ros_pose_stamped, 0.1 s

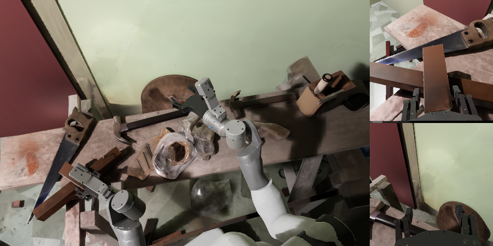R 574 -245 192, 96 11 -25, 12 -99 1, 72. L 521 180 77, 75 36 -55, 44 -90 0, 57. Camera 120 43 989, 39 -26 -88, -55 -83 0
right_pose: {position: {x: 0.5738, y: -0.2451, z: 0.1924}, orientation: {x: -0.789, y: -0.049, z: -0.611, w: 0.033}}
right_gripper: {position: 0.0724}
left_pose: {position: {x: 0.5209, y: 0.1802, z: 0.0769}, orientation: {x: -0.859, y: -0.198, z: -0.461, w: 0.105}}
left_gripper: {position: 0.0566}

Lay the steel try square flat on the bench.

left_pose: {position: {x: 0.5052, y: 0.1726, z: 0.1110}, orientation: {x: -0.859, y: -0.196, z: -0.461, w: 0.105}}
left_gripper: {position: 0.0659}
